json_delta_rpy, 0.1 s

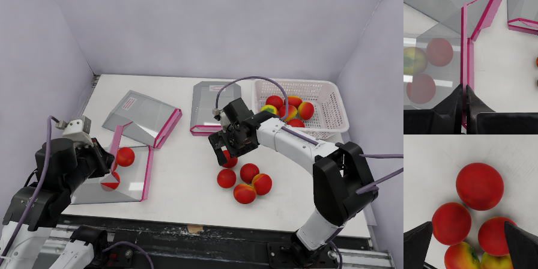R 297 -105 95, 30 28 -91, 50 -86 -10, 88. L 220 253 232, 86 -13 -50, 0 -97 26, 3. Camera -129 -27 838, 57 3 -82, 1 -100 -3

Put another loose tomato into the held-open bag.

{"right": {"position": {"x": 0.7, "y": -0.1, "z": 0.3}}, "left": {"grip": 0.00}}
